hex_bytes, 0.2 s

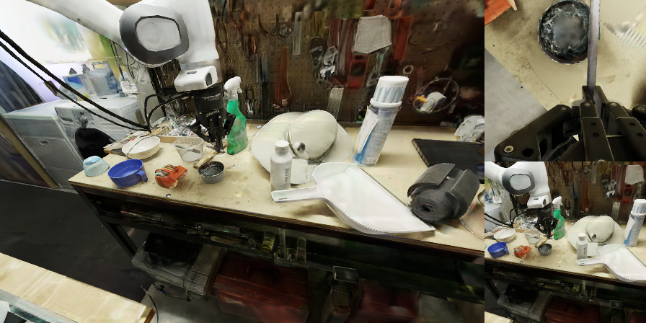R -87 253 451, 5 100 -4, 81 -1 58, 8. Camera 378, -4 56 83, 100 8 0

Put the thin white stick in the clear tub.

9497CB78A7DE6E5767FF6
